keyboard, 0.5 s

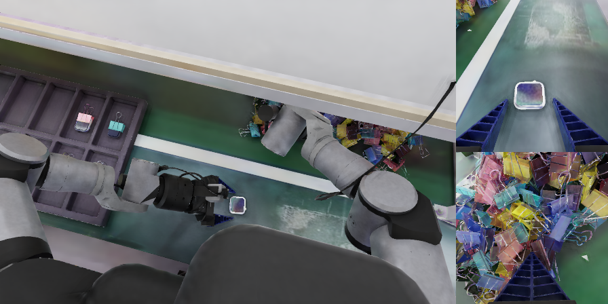R 223 837 386, 36 80 48, 63 17 -76, 0. L 11 860 128, 82 57 -7, -8 0 -100, 72. Camera 876, 0 95 32, 100 0 0

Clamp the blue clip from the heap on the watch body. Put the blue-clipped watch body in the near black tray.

R> a12 r1 s10 L> d4 f4 x41
